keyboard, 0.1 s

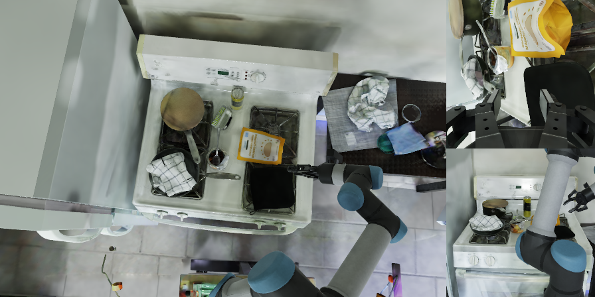R 275 1248 184, -78 61 17, 59 79 -13, 45. Camera 1597, 0 98 21, 100 0 0

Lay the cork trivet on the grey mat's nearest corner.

> x1
